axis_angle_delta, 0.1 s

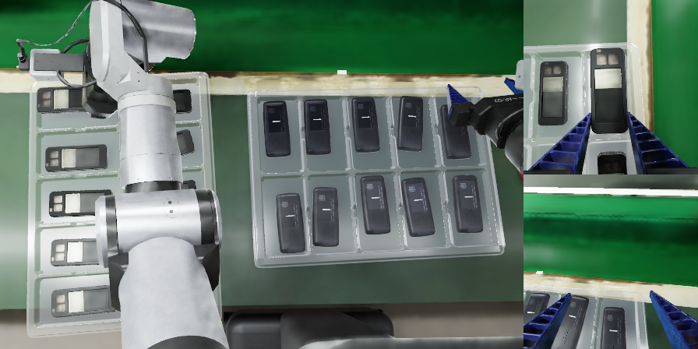R 438 -223 124, 80 11 -59, 13 -99 -1, 103. L 433 451 63, -2 53 -85, 100 4 0, 47. Camera 144 196 862, 18 -6 -98, -1 -100 6

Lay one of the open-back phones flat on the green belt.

left position: 0.4 0.0 0.2; rotation: 0.10 0.05 -0.99 3.7; gripper: 4.3
